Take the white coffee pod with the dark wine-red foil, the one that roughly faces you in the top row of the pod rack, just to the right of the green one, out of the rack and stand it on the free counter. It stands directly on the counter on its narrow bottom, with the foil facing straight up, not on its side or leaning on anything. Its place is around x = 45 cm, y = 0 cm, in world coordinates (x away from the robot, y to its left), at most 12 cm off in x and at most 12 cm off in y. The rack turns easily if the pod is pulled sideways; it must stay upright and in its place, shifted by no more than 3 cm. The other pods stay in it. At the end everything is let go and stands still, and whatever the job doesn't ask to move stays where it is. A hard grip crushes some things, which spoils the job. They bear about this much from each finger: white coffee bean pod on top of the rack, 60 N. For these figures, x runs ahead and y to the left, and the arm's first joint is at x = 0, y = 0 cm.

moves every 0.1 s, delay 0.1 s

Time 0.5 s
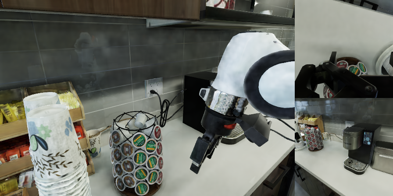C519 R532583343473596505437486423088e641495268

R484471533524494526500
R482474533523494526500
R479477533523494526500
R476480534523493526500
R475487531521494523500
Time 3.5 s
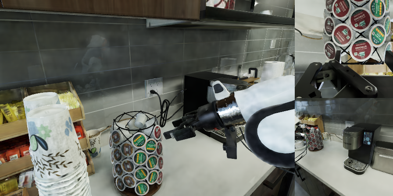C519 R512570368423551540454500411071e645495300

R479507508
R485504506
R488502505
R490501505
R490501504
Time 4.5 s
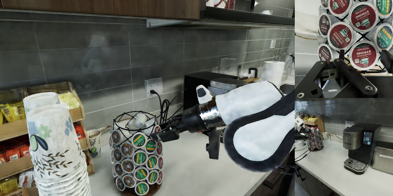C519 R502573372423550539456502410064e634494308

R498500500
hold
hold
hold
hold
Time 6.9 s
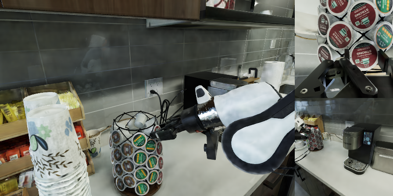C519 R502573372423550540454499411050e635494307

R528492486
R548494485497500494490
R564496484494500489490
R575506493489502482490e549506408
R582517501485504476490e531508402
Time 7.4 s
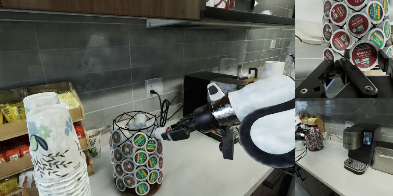C519 R513572368426556538452497412050e643494296

R580527508482505472490e506506413
R575535513480507469490e485502435
R565537516480508469490
R553537519480509469490
R544540521480509469490
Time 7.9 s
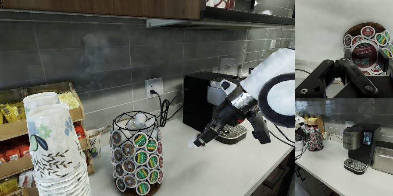C519 R543584369456587523445494417050e645495272

R539543524479509469490
R535549527478509469490
R533554528478509468490
R530563529478508468490
R526570528479508468490
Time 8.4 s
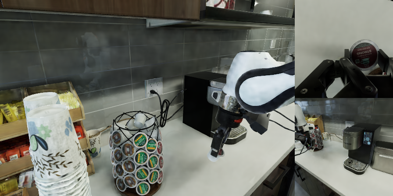C519 R558598373488599503436495423050e632492279

R517569524482507474490
R509564521486505480490
R502550517491503487490
R500536513496502492490
R499522511498501495490
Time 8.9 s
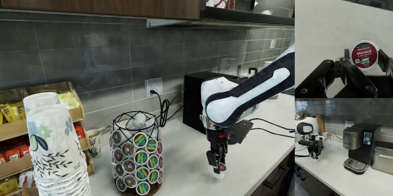C519 R565622377514598483430498428049e614493302

R499514510500501497490
R499508510
R499506510
R499505510
R499505510
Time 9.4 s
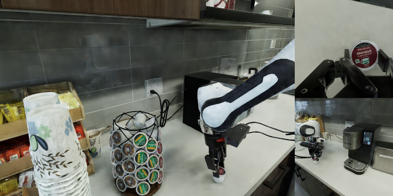C519 R565624378515597482430498428049e612494306

R498505508
R498504506
R499503503
hold
hold
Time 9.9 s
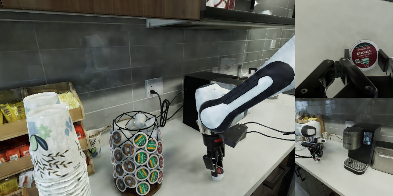C519 R564626380517597483430499429049e611495308

hold
R501498499
R501498499
R501498499
R501498499
R501498499
R501498499
R501498499
R500498499500500500514
R501499499500500500513
R501499498500500500513
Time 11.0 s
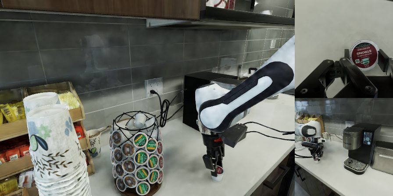C519 R564626380516597483430500429056e610495308

R501500498500500499507
R501500498
R501500498
R500500498
R500500498
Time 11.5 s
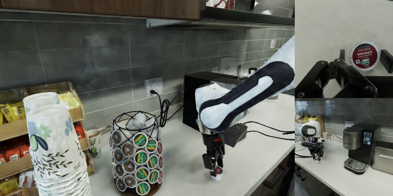C519 R564625380517597484430500429063e611495308

R501500498
R501500498
hold
R501487498500500500525
R501474497500500500525
R502452496500500501522
R502435496501500501513
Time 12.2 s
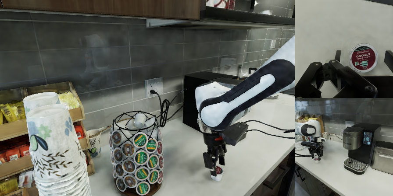C519 R565621379518597483430500429084e612494305

R500446497
R499465498
R498486499
R497499500
R497505500
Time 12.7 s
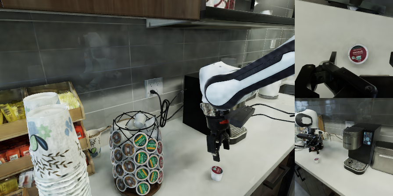C519 R566606378517597485429501429088e618492298

R497505501
R497503501
R497502502
R497500502
R497499503
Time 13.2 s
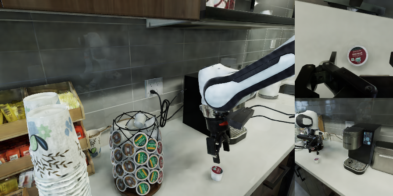C519 R566608377518597483429501429088e617492298

R497498503
R497499503
R498499502
hold
hold
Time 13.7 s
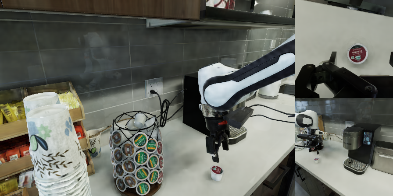C519 R566607378517597484430501429088e617492298

hold
hold
hold
hold
hold
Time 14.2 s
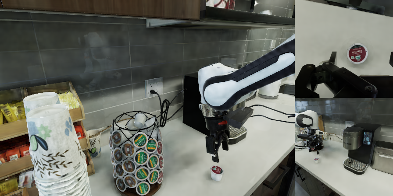C519 R565607378517597484430500429088e617492299

hold
hold
hold
hold
hold
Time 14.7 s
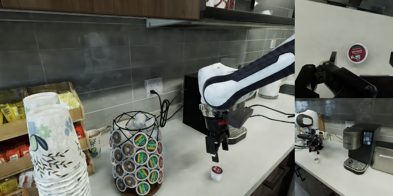C519 R565607378517597484430500429088e617492299

hold
hold
hold
hold
hold
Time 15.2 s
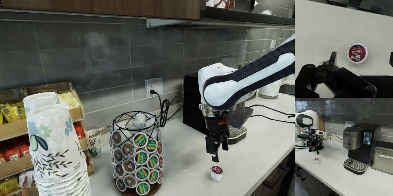C519 R565607378517597484430500429088e617492299

done
